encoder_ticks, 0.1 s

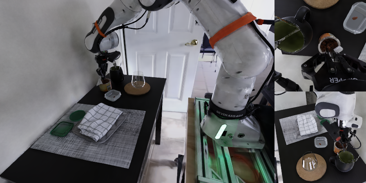R joints -14 44 -7 -89 10 138 -32, 688 -245 88, 11 1 -99, -9 100 0, 10. Camera 170 510 521, 29 -79 -54, -95 -31 -5
1883,2546,1970,1038,2162,3622,1683,10

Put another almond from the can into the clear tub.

1884,2526,1964,1029,2152,3594,1686,0
